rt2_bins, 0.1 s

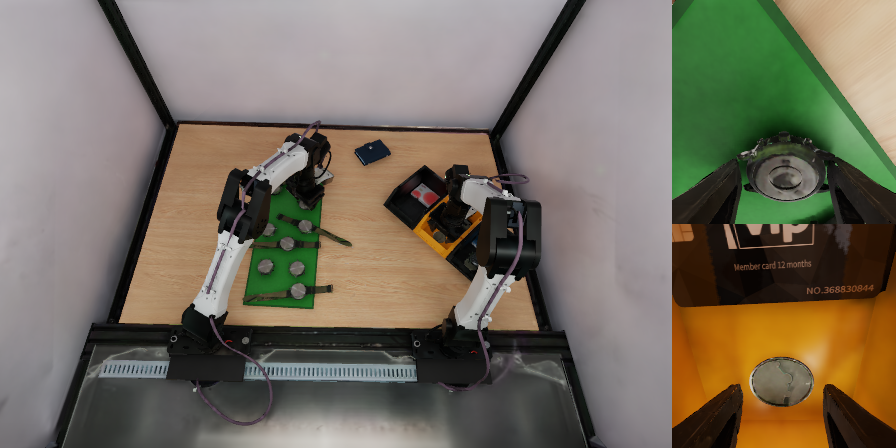R 317 -319 23, 0 0 -100, -72 -69 0, 48. L 421 87 20, -1 1 -100, -67 -74 0, 52. Camera -203 19 972, 50 -2 -87, 1 -100 3

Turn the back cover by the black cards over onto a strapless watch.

0 128 128 128 128 128 128 124 128 128 128 128 128 128 151
